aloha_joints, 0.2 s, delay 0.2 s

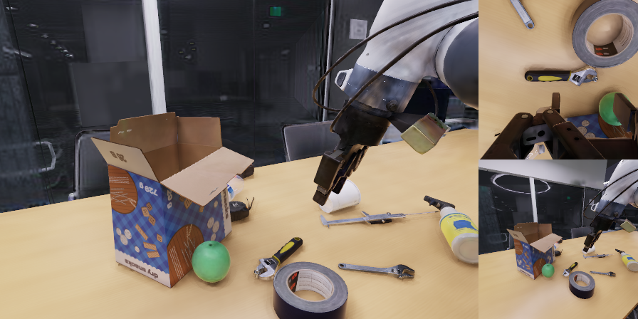R joints -118 44 131 -154 -44 135 19, 428 112 202, 30 14 -94, -43 90 -1, 60. Camera 62 437 408, 88 -37 -29, -40 -92 -2
[-2.060, 0.760, 2.290, -2.684, -0.773, 2.358, 0.338, 0.68]

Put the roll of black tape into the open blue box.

[-2.093, 0.640, 2.212, -2.794, -0.914, 2.607, 0.475, 0.67]
